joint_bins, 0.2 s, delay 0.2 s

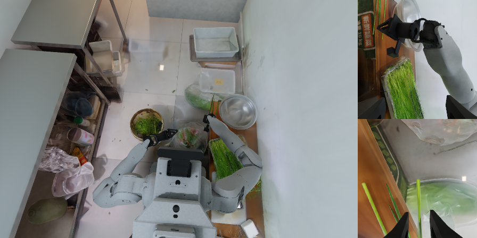R joints -31 -43 59 85 69 32 60, 578 -238 44, 24 -6 -97, 23 97 -1, 21. L joints -19 38 -17 -129 106 31 -15, 382 46 289, 47 -84 -28, -6 -34 94, 59. Camera 57 7 1490, 34 1 -94, 8 -100 1

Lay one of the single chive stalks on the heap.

128 129 130 125 133 128 123 60 128 128 128 128 128 128 128 170
